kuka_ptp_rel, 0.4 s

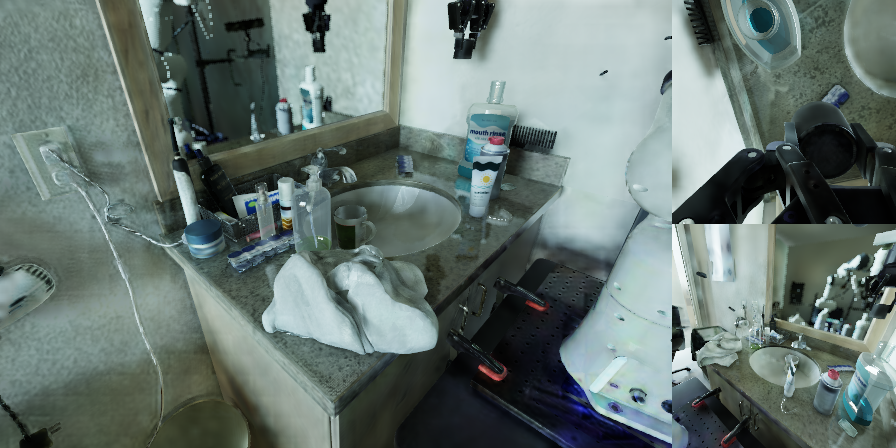R joints -23 18 -20 -75 7 93 -28, 509 -407 347, 2 0 -100, 26 96 1, 42. Camera 65 528 396, 61 -62 -50, -72 -69 -2

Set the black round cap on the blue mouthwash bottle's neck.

PTP_REL {A1 -1.54, A2 -4.13, A3 0.33, A4 -5.03, A5 -1.46, A6 0.98, A7 -13.10}
GRIP(2.1)
